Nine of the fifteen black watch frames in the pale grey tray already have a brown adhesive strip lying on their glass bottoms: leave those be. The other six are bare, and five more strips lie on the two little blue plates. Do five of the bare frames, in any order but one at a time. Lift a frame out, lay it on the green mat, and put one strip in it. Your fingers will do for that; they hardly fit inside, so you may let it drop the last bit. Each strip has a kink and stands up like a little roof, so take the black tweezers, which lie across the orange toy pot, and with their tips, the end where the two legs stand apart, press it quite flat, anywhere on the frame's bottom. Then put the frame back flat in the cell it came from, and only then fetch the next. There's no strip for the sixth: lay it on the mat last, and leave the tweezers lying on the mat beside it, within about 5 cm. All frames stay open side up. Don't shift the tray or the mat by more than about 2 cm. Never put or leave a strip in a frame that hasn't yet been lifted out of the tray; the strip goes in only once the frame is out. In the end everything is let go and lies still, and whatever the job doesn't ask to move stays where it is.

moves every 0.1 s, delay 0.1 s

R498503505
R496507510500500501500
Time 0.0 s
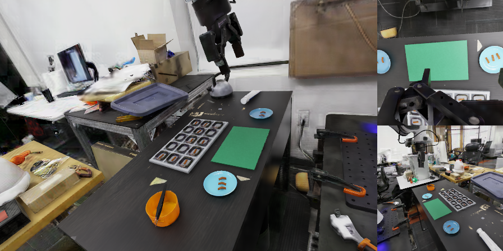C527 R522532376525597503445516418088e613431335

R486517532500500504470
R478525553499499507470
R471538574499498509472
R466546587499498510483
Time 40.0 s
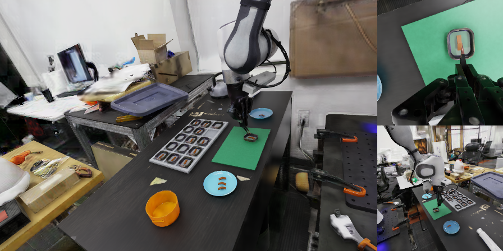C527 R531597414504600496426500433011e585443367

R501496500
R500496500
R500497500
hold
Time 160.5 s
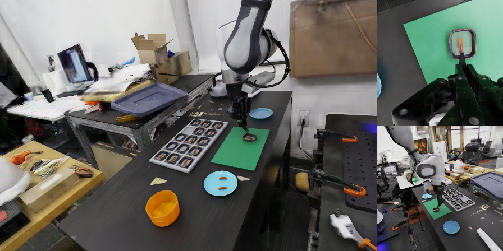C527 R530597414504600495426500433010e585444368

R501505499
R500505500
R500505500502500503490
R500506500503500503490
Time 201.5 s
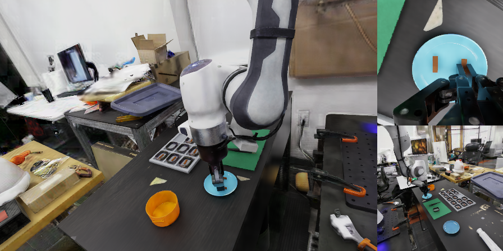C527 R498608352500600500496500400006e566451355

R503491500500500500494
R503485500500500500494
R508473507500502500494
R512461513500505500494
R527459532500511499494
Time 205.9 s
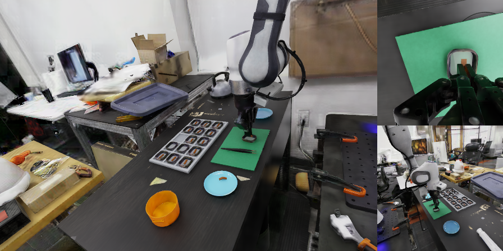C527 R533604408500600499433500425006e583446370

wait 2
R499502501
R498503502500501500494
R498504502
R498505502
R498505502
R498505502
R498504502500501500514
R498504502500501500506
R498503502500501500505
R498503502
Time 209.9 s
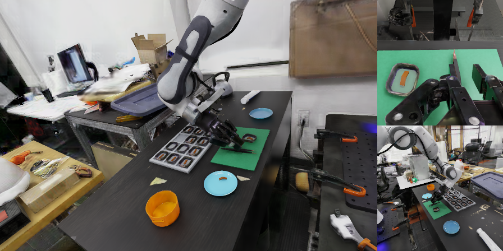C527 R523602390569559458449498414028e555481381

R500501503
hold
hold
hold
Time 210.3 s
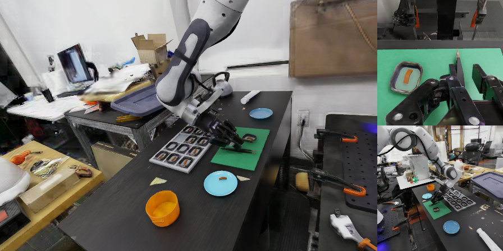C527 R523602391570558459449500414028e554482381

hold
hold
hold
R501499499500499500500
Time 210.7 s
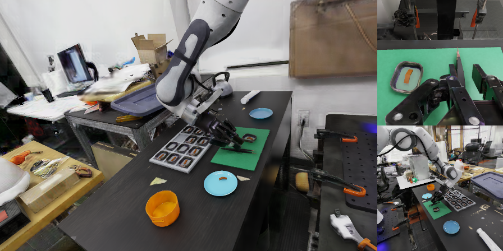C527 R523602391570558459449500414028e554482381

R501499499500498500500
R503500498501497500500
R504502497501496500500
R504505496501497500500
R504508496
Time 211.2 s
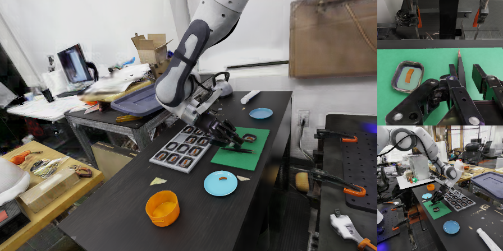C527 R523602391571558461451502413028e554482380

R504510497
R504513498
R503513499
R501514499
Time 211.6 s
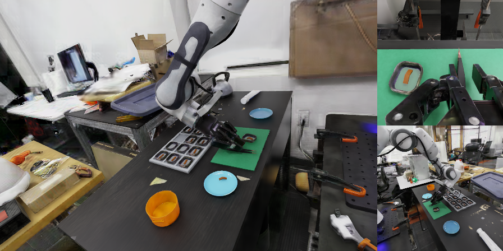C527 R524604390572557461452502412028e553483380

R500512500
R500511500
R499509501
R499508501
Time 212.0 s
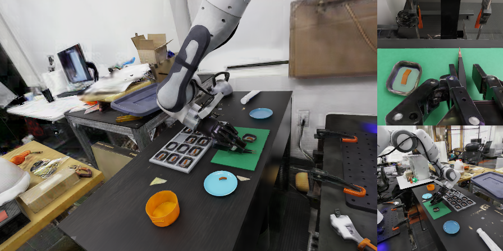C527 R524605390573557461452502412028e553484380

R499507501
R499507501
R500506501
R501504500
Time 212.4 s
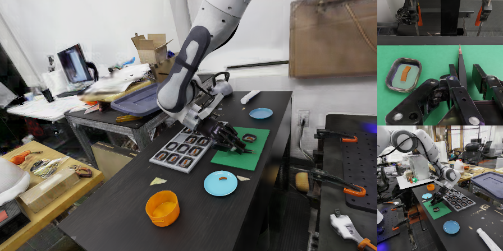C527 R524607390572558462452502412028e553484380

R502501499500500500472
R501499499500500500472
R502498498500500500475
R504497498500500500486
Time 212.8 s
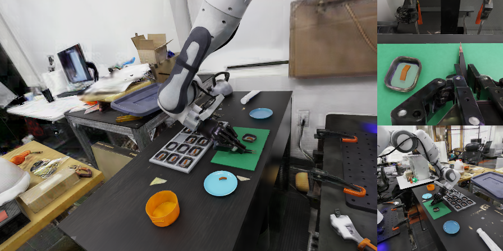C527 R524607390572558462452502412010e553484380

R503489498500500500489
R503482498500500500489
R504465501501501503489
R504450503503502505490
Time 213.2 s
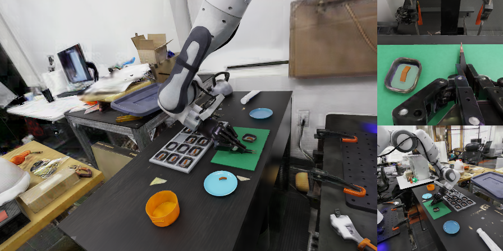C527 R524606390572559462452502412010e554481380

R506445512507506513490
R508446519512510521490
R513459523516513527490
R518471524518516530490
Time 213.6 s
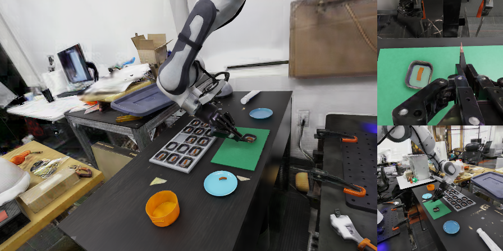C527 R522595398559574466447503415010e563467377

R521481522519516530490
R522487520520516530490
R521490518521515528490
R519490518522515527490
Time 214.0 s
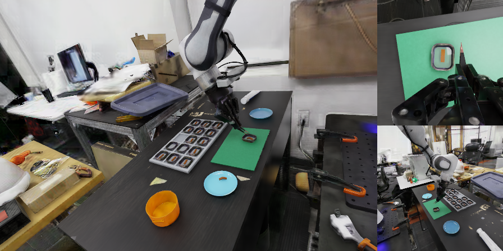C527 R525593409528594478435502424010e577450372

R516491512518512521490
R514493506513510515490
R509498500507507509490
R505503498503504505490
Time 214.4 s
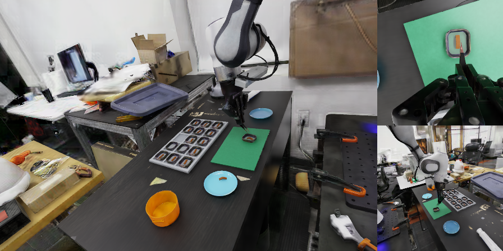C527 R528593413509599492428501430010e585444367

R502505498501503503490
R501505499
R501504500501502502490
R501504500502502503490
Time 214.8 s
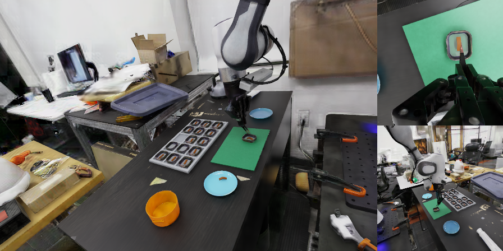C527 R529594413506600494427501432010e586443367

R501503500502501503490
R501502500
hold
hold
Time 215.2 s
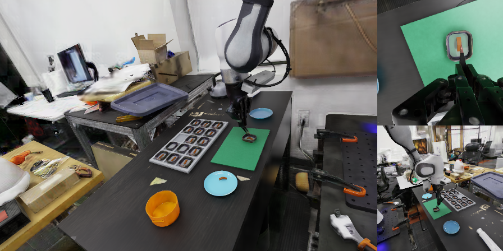C527 R529596412504600496427500432010e586443367

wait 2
R501500500
hold
R501501500
R502502499500501501490
R502503499
R502503498501501501490
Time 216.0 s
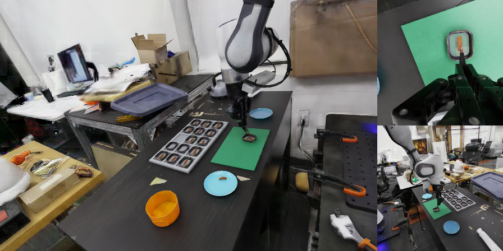C527 R529596413503600497426500432010e586443367

R502503498
R502504498501500502490
R502505498501500502490
R503505497502500502490
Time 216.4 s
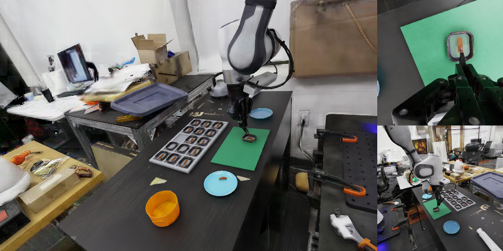C527 R530597412501600498426500433010e586443367

R503506497502498503490
R503507497502495503490
R503507496502490502490
R503507496501486502490
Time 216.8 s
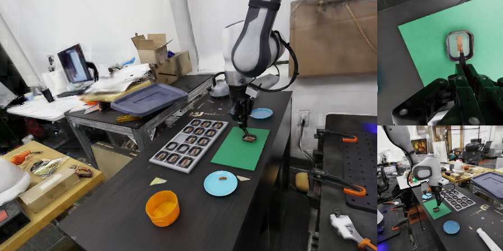C527 R529597412498600501427499431010e586443367

R503507495501483501490
R503508494500482501490
R504507495500486500490
R505507495499490499490
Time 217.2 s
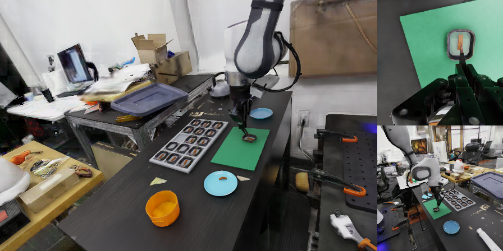C527 R529598412496600502437499422010e586443367

R505507496499493499490
R505507496499495499490
R506507496499496499490
R506507496499496499490
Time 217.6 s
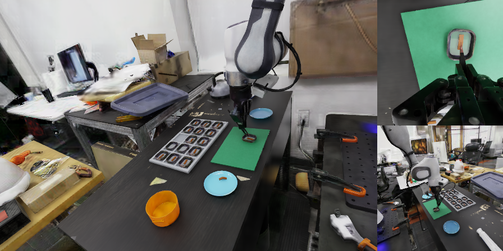C527 R529598412496600502439499421010e586443367

R506507496499496499490
R506507496499496499490
R506507497499501499490
R507507497499506499490
R507507498499511499490
R508507498499515499490
R508507498499516499490
R508507498499516499490
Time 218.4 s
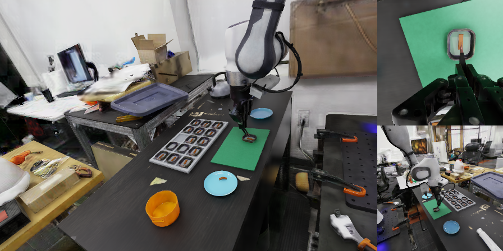C527 R529598412496600502431499428010e586443367

R508507497499517499490
R508507497498517499490
R507507496498512499490
R506507495499507499490
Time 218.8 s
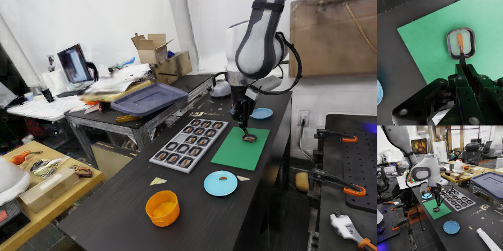C527 R530598413496600503420499440010e586443366

R506507494499504499490
R505507494
R505507494
R505507494
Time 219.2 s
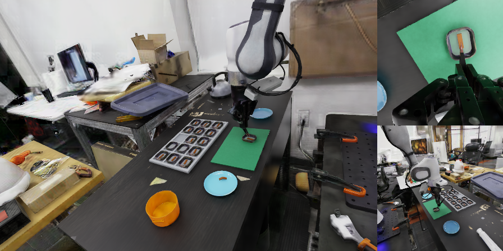C527 R530598413496600503418498443010e586443366

R505507494
R505507494
R503504497
R501502500
R501497500
R501492500
R501487500
R501482499
R500478497497499497490
R500477494495498496490
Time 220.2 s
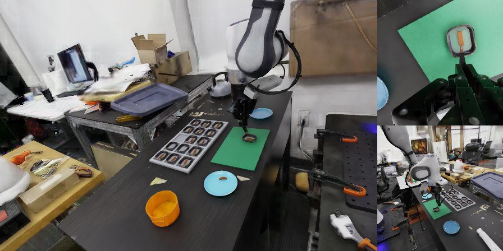C527 R530596414496600504417498444010e587442365

R497481486488493491490
R493486479482489487490
R488490473476485482490
R485494472473482479490
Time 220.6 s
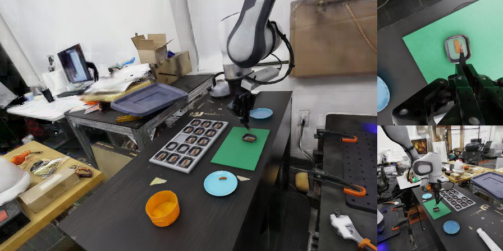C527 R531591410505600494420501440010e588441364

R482499471471481476490
R480504471470481474490
R479510472471480472490
R479515473472480470490
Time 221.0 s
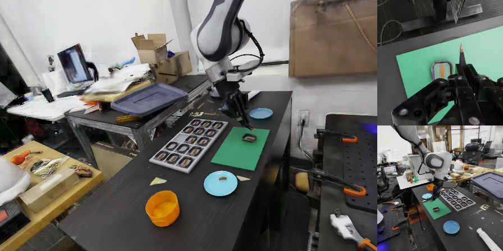C527 R529588399535588469433501426010e578449369

R480524478475481471490
R481532481478482472490
R484538490484486479490
R488540496489491486490
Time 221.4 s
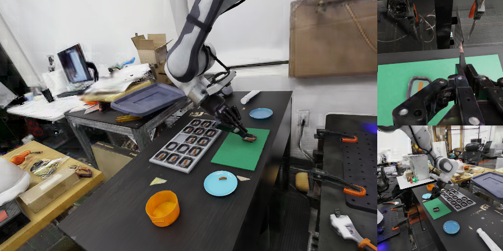C527 R526595390562568461446502416010e563465376

R491532502493494492490
R494521505495496496490
R495507506496497497490
R496499505497497498490
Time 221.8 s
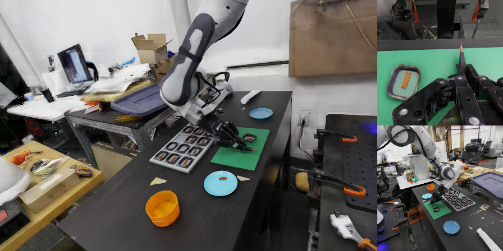C527 R524605389567563461449501414010e556477379

R497495505497498498490
R498495504497497499490
R499496503497497498490
R500497502497497498490
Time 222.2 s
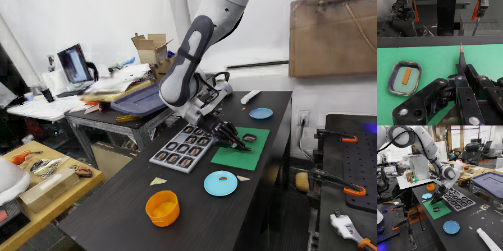C527 R524604390567563461449501414010e555478380

R499498502498498499490
hold
hold
hold
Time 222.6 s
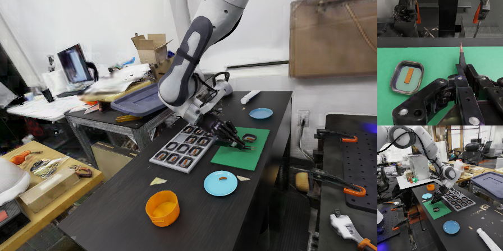C527 R524604391569561461450500413010e555479380

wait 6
R500503500
R500507500
R500509500
R500511500
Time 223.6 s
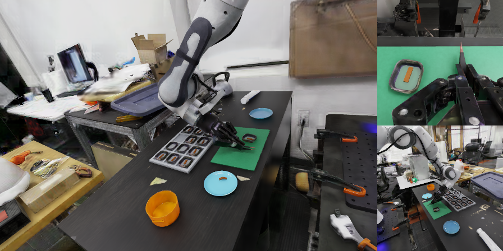C527 R524604391569561461451500413010e555480380

R499510500
R498508501
R497506501
R497505501
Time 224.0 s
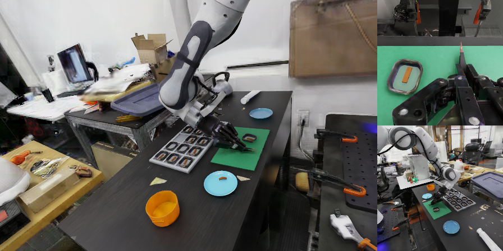C527 R524605390569560461451500413010e554481380

R497504501501500501514
R497503501501500501511
R499503500501500501511
R502503499
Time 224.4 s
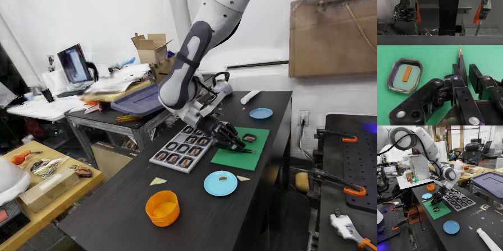C527 R524606390569560461451500413020e554481380

R502496499
R502490499
R503479501502496503500
R505469503503492506500
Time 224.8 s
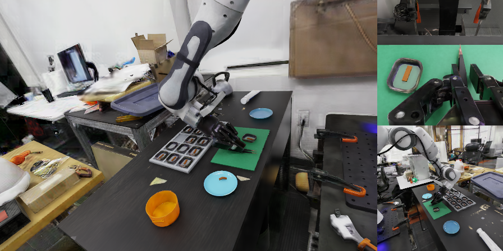C527 R524605391569561461451500413021e555479379

R509468509506479514540
R515472512508467522540
R521479514507457529540
R527483512505452532532
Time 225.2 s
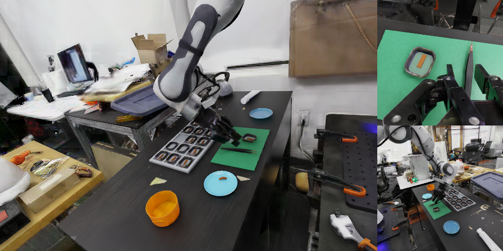C527 R521600397565575484476500403043e560468375

R532486511500450534522
R536487510496449535513
R538488511491449535500
R538488511487449534500
